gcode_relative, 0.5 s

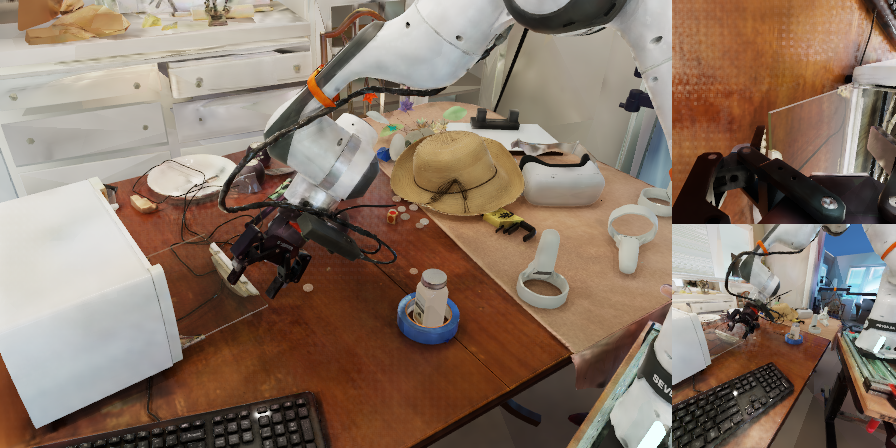R 622 202 66, 15 67 -73, 17 71 68, 88. Camera 4 642 694, 57 -61 -55, -73 -68 0

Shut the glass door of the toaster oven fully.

G91 G1 X0.5 Y0.5 Z-0.6
